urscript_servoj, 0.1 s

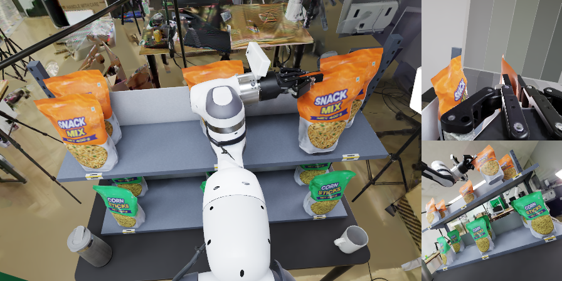R joints 36 -8 -32 -101 -99 96 -95, 568 -244 758, 18 -98 7, -97 -17 16, 13. Camera -7 -1 1182, 64 6 -77, 4 -100 -5
servoj([0.6248, -0.1398, -0.5649, -1.7663, -1.7197, 1.6805, -1.6544])
rq_move(218)

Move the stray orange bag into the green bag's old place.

servoj([0.5840, -0.0568, -0.6346, -1.6913, -1.6787, 1.7707, -1.6507])
rq_move(254)
